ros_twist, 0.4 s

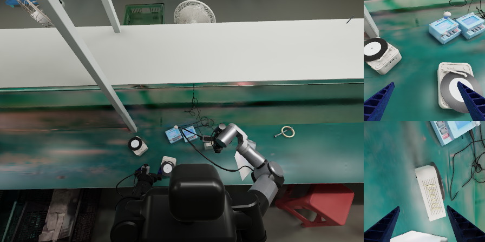R 392 -203 152, 14 14 -98, 98 -15 12, 77. L 251 214 144, 82 -14 -55, -17 -98 -1, 103. Camera 45 6 1254, 43 1 -90, -2 -100 -2

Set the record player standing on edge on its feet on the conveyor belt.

right_twist: {linear: {x: 0.036, y: 0.006, z: -0.001}, angular: {x: -0.20, y: 0.15, z: 0.29}}
right_gripper: {position: 0.076}
left_twist: {linear: {x: 0.000, y: 0.000, z: 0.000}, angular: {x: 0.00, y: 0.00, z: 0.00}}
left_gripper: {position: 0.103}
